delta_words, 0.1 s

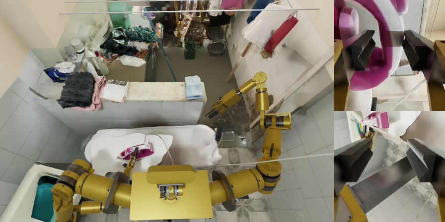R 264 1048 548, -70 64 -32, 66 75 5, 44. L -221 1293 393, 29 3 96, 8 -100 1, 37. Camera 1458, 0 87 48, 100 0 0

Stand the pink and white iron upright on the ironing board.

R left 1 up 2 tipaway 0 open 2 L right 65 up 4 away 11 tipaway 4 cw 7 tipleft 5 close 37
